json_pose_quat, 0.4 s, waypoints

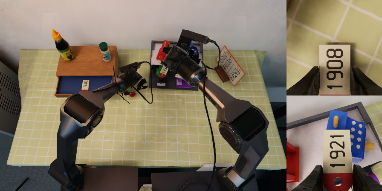R 457 -129 220, 60 -28 -75, -40 -92 2, 29. L 386 95 27, 21 9 -97, 40 -92 0, 29. Camera -13 19 861, 40 2 -91, 2 -100 -1
{"right": {"position": [0.457, -0.129, 0.220], "rotation": [0.080, 0.916, -0.187, 0.345], "gripper": 0.029}, "left": {"position": [0.386, 0.095, 0.027], "rotation": [0.023, -0.972, -0.203, -0.114], "gripper": 0.029}}

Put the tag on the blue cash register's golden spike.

{"right": {"position": [0.458, -0.131, 0.234], "rotation": [0.073, 0.912, -0.189, 0.356], "gripper": 0.000}, "left": {"position": [0.388, 0.095, 0.033], "rotation": [0.022, -0.971, -0.203, -0.122], "gripper": 0.000}}
